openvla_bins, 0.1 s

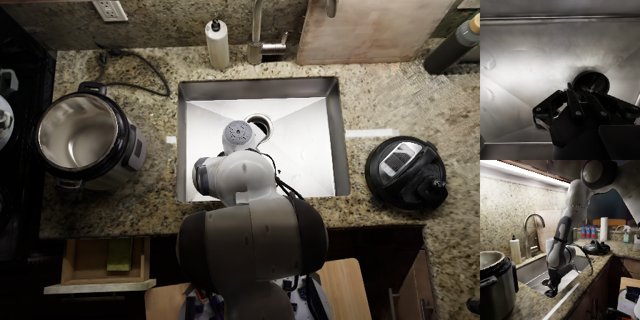R -3 11 1154, 0 23 97, -100 4 0, 14. Camera 989, 0 -23 -97

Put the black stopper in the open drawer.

128 128 128 128 128 128 0
